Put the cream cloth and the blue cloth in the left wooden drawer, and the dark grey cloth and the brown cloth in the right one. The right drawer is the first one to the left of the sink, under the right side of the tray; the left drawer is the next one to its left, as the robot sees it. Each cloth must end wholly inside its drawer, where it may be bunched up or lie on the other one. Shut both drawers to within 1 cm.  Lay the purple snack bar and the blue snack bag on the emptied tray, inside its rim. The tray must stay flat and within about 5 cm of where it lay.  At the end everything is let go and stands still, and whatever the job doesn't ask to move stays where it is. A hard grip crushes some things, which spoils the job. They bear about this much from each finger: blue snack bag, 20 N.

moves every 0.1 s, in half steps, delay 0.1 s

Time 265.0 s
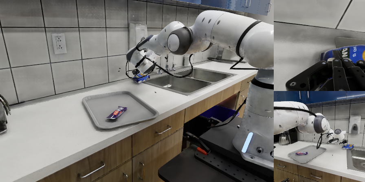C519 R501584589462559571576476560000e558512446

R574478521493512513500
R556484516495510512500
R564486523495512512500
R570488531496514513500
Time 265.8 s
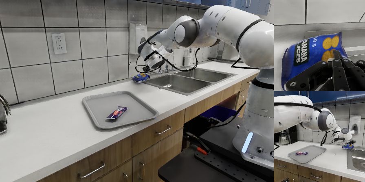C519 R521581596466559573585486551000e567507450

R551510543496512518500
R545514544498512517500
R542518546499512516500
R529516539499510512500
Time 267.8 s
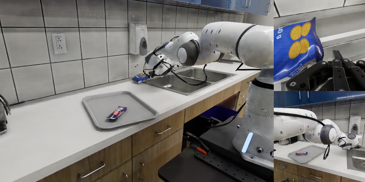C519 R533593604467560573590496543000e572527452

R492478511505502504500
R494476510505500504500
R496480506
R500490504
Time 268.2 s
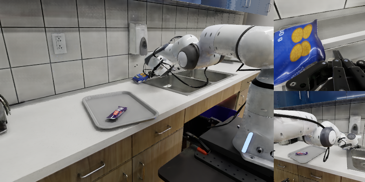C519 R532592605467558574590496543000e573530451

hold
R504502500
R506504499
R504502498
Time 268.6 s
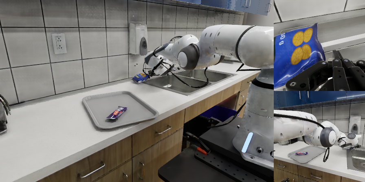C519 R532591606467558575590496543000e573530451

hold
hold
hold
hold
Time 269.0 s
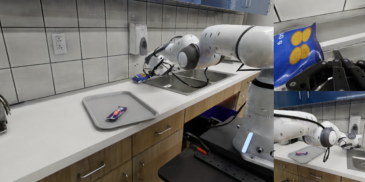C519 R532591606466558575590497543000e573530451

hold
hold
hold
hold
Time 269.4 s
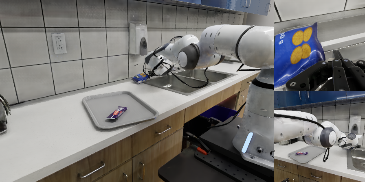C519 R532591606466558574590497543000e573530451

hold
hold
hold
hold
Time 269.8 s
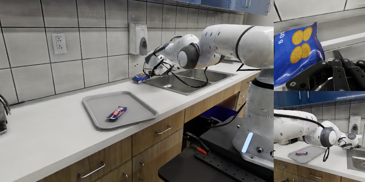C519 R532591606466558574590497544000e573529451

hold
hold
hold
hold
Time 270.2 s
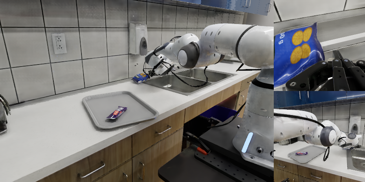C519 R532591606466558574590497543000e573529451

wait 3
R500498500503494505500
R502498499504486512500
R505496502506480515500
R513492504504476516500
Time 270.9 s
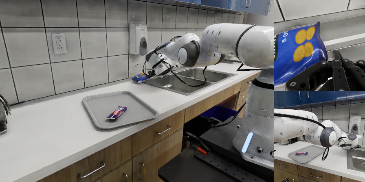C519 R531592605462556574589499546000e573528452

R511490503505472518500
R510492502503472519500
R506494499503472519500
R504498498504474516500
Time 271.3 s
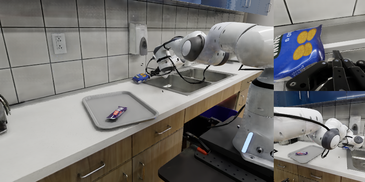C519 R532590605448550570582505557000e578526454

R494500496501480511500
R485504497501486506500
R472506494502492504500
R464508491501494502500
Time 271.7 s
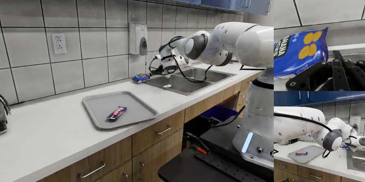C519 R530589604439546564576509565000e581526454

R461512489
R463514490500494500500
R468516490
R472518490
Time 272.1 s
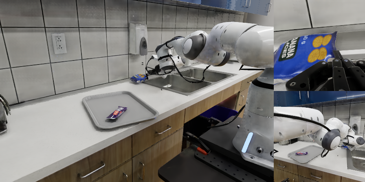C519 R522589602437546562573509568000e579526454

R472520490500498500500
R474522489
R474522489502498499500
R474522489
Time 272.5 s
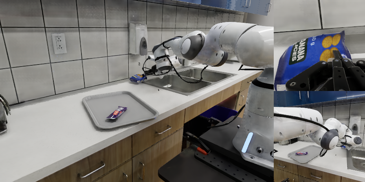C519 R514589599434546560571510570000e576526453

R478524489
R481526489501500497500
R488526490
R500526496
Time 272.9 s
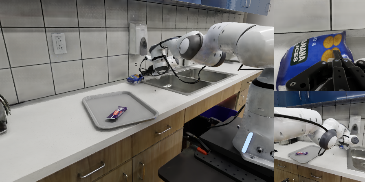C519 R509589597433545559570509571000e574526452

R505526497
R506526499
R504526498499502498500
R500526496
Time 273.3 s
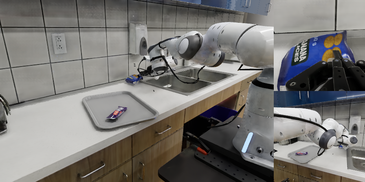C519 R506589596433545559569509572000e573526452

R498526496
R504526498
R510524502
R516520505
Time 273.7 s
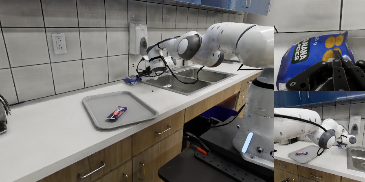C519 R503590594432546558568509573000e572526452

R519520506
R519520506
R519520506
R519518506
R516514505
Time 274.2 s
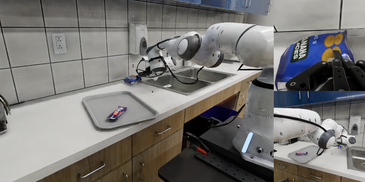C519 R504591594433546558569509572000e572527452

R512512505
R508508503
R504508500
hold
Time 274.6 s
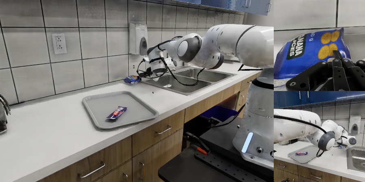C519 R505592595434546559570509571000e572528451

hold
R496500497
R496500497
R499486494
R503470489
R498454474497498495500
R491438460499498489500
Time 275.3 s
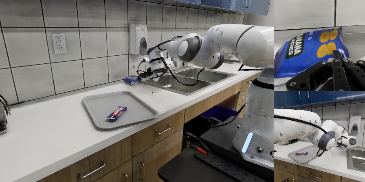C519 R506592595435546560571509570000e572527451

R471430439496498479500
R453430421496498471500
R451442417495496469500
R449458409493496465500
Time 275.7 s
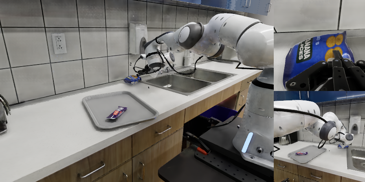C519 R502586591439551561573504569000e571513452

R454472407490498463500
R470482419489500465500
R468492420486502464500
R466500421484502465500
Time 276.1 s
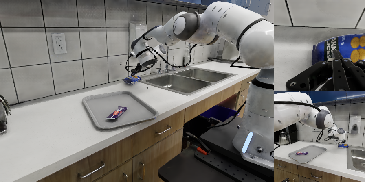C519 R492583580447561559572495569000e562502447

R476502431484502470500
R479518437485502474500
R489528447484500477500
R496534457485500480500
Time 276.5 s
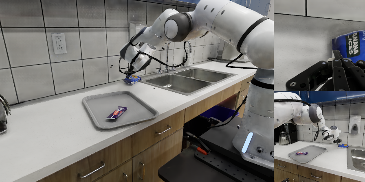C519 R484586571458571557571487569000e551499440

R506524472488500486500
R511526487491500491500
R516528496493500495500
R519528502494498496500
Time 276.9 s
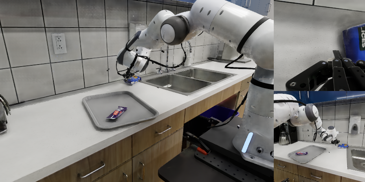C519 R483591566463575554571485569000e547500437

R515522503
R509516504
R504512507
R502510508
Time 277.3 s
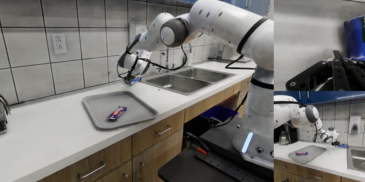C519 R485596566464577553571485569000e547502437

R503510510
R503510510
R501504511
R500498509
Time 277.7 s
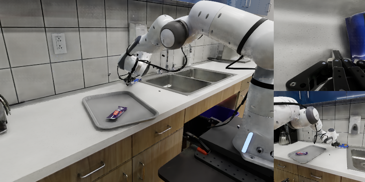C519 R485598566465577553571485569000e547504437

R498492510
R499492507
R499492507
R501492506
R501494506
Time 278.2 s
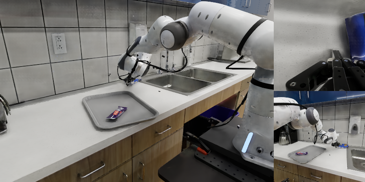C519 R485598567465577553571485569000e547504438

R499496503
hold
R496500497
R495500496
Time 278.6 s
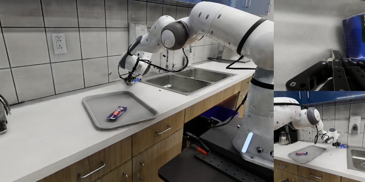C519 R485598568464577552571486569000e548504439

R498500496
hold
hold
hold
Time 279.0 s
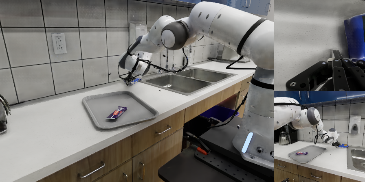C519 R485598567463577552571487570000e548504439

R514500506
R529500512
R543500514500502500500
R551498512
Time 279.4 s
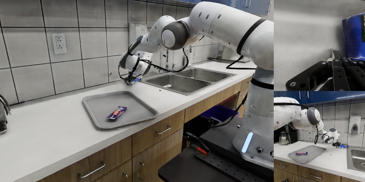C519 R486598568463577552570486570000e549504439

R555496506499504503500
R555494501
R554494495498506501500
R549494491500506500500
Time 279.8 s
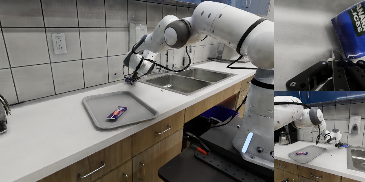C519 R494599571463577552570486570000e553504442

R543494487500506500500
R530494484500506500500
R527492486500506500500
R527492486500506500500
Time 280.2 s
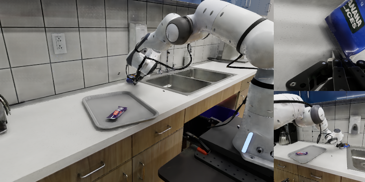C519 R498599572463577552571487569000e555501443

R529494487502506499500
R532494488502506499500
R533494490500506500500
R528494488
